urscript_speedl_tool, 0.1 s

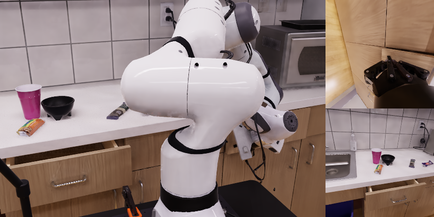R 308 630 1255, -31 62 72, -25 -79 56, 0. Camera 666, 0 35 94, 100 0 0

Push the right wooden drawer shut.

speedl(in_tool([0.000, 0.026, 0.041, 0.00, 0.00, 0.00]), a=5)
rq_move(255)
